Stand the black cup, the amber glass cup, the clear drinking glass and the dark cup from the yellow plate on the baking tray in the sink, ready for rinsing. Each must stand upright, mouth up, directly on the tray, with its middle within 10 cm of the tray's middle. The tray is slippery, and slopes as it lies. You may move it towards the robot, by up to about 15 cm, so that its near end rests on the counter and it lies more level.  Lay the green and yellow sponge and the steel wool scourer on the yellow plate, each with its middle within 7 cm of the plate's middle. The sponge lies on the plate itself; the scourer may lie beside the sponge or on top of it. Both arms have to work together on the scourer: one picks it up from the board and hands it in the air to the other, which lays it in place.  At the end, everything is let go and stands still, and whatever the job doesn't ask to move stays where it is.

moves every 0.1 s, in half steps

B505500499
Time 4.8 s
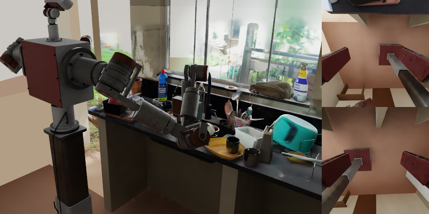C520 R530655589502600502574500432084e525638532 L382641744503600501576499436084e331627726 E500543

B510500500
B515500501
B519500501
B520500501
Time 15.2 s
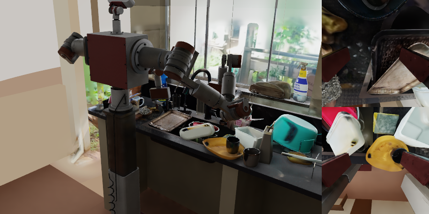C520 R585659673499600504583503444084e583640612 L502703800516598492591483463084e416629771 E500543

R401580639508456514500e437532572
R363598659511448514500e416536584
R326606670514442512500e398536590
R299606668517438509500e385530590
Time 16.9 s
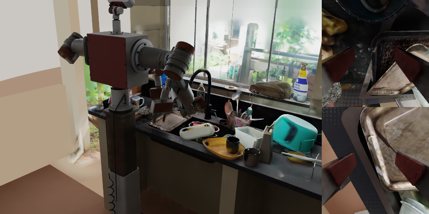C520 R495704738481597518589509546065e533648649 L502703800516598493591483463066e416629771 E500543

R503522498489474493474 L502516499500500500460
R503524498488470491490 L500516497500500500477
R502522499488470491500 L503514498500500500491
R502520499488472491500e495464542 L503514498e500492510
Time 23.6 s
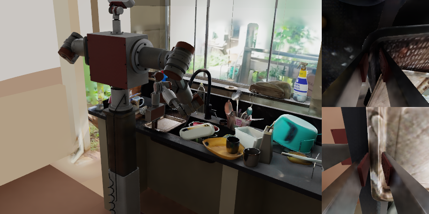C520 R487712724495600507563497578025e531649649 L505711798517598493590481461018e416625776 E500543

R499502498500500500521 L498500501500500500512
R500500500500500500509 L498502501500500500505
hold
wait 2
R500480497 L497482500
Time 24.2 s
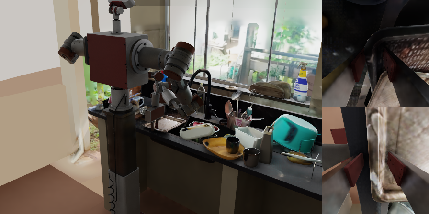C520 R488712724496600507563497578039e531649648 L504711799517598493590482461028e415625776 E500543

R501460494 L494462502
R507446477 L491456507500500500515
R511436459 L487454510500500500515
R510454467 L489468509
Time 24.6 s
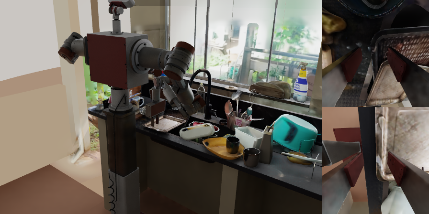C520 R489701718496600508563496578039e533649647 L502703800517598493590482461042e412625779 E500543

R505474481 L493484508
R504480482 L495486507
R505480483 L497486505
R505480483 L497486505
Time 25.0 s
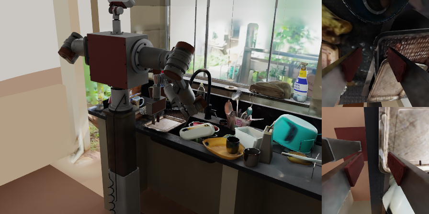C520 R490696715496600507563497578039e535650646 L501700801517598493590482461042e411624780 E500543

R504478482 L495486504
R505478483 L497486505
R503488490 L497492502
R501488489 L497492502
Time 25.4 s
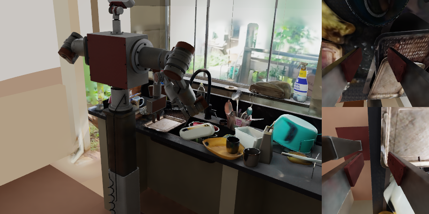C520 R490692712496600508563497578039e536650646 L500698801517598493590482461042e410624781 E500543

R505482483e517496502 L497490505
R505480483e520494502 L495488507
R506478485 L494486505
R505478483 L495486504
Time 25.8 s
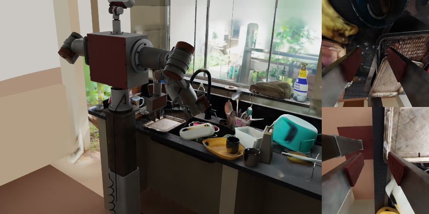C520 R491688708496600507563497578039e539649646 L499695802517598493590482461042e409623782 E500543

R504480482 L497486505
R505480483 L495486507
R503488490 L497492502
R503488490 L498492504
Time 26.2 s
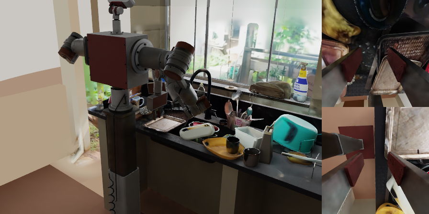C520 R492684705496600507563497578039e539649645 L498693803517598493590482461042e408623783 E500543

R505480483 L497488505
R505478483 L495486504
R503482485 L495488504
R503484485e514494505 L497488505
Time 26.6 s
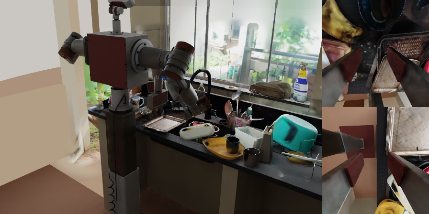C520 R492680702496600507563497578039e540649645 L497690804517598493590482461042e407622784 E500543

R503484488e514494505 L497488505
R504484489 L498490504
R504486489 L497492502
R504488492 L497492502
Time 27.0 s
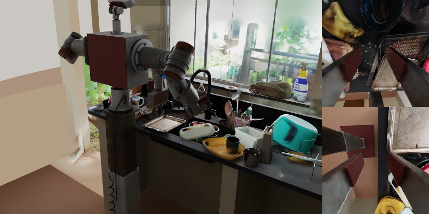C520 R493677699496600507563497578039e542648646 L496688805517598493590482461042e407621785 E500543

R502494496 L498496504
R504478482 L493480508
R507458467 L487462513
R504474479 L490476510
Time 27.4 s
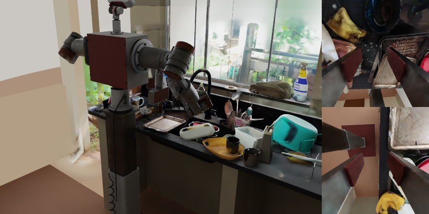C520 R494672695496600507563497578039e542648646 L495684806517598493590482461042e405620787 E500543

R502494496e511494504 L498494504
Re511494504
hold
hold
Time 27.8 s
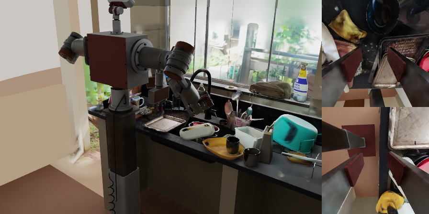C520 R494670694496600507563497578039e544648646 L495682807517598493590482461042e405619787 E500543

hold
R514506502500510503500e507508487
R561524506502540506500e522526450
R625548501505576506500e539544401
R694568478506604501500e551552357
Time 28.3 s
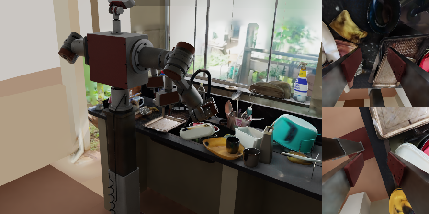C520 R513677695496599512589498546039e549653632 L494682807517598493591482462042e405619787 E500543

R755580437504620492500e555546323
R791576386504624479500e553530304
R796556340503616468500e549510302
R773524320502600463500e540490323
